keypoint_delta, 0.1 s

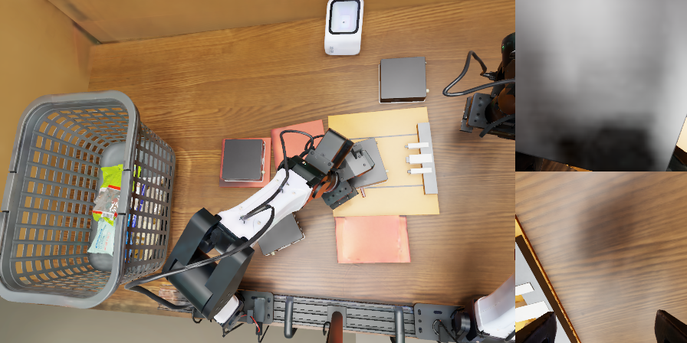R 287 750 232, 0 100 0, 95 -1 -30, 61. L -4 837 156, 28 95 13, 48 -2 -88, 69. Camera 858, -24 95 22, 97 24 0

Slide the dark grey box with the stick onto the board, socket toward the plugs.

R500500500504500499496500501 L502494506499500510503497503
